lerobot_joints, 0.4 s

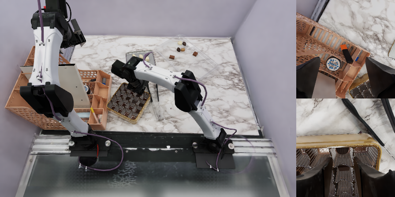R joints 59 134 123 -76 24 85, 272 73 72, 36 -17 -92, -46 -89 -1, 38. L joints 4 94 110 -68 -16 -20, 373 377 293, 55 33 -77, 52 -86 0, 86. Camera -189 15 839, 48 1 -88, 2 -100 0
{"right_j1.pos": 59.3, "right_j2.pos": 134.3, "right_j3.pos": 123.4, "right_j4.pos": -76.3, "right_j5.pos": 24.2, "right_j6.pos": 85.0, "right_grip.pos": 43, "left_j1.pos": 4.2, "left_j2.pos": 94.4, "left_j3.pos": 109.8, "left_j4.pos": -68.0, "left_j5.pos": -16.0, "left_j6.pos": -20.2, "left_grip.pos": 99}

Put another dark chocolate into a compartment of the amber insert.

{"right_j1.pos": 50.1, "right_j2.pos": 121.1, "right_j3.pos": 111.8, "right_j4.pos": -60.4, "right_j5.pos": 24.9, "right_j6.pos": 64.5, "right_grip.pos": 43, "left_j1.pos": 4.2, "left_j2.pos": 94.4, "left_j3.pos": 109.8, "left_j4.pos": -68.0, "left_j5.pos": -16.0, "left_j6.pos": -20.2, "left_grip.pos": 99}
